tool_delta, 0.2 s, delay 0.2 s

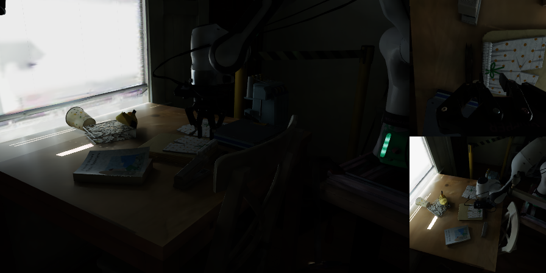R 3 374 1098, 1 100 0, -92 1 40, 38. Camera 449, 0 33 95, 100 0 0

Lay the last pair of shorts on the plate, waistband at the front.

R504493520500500503501
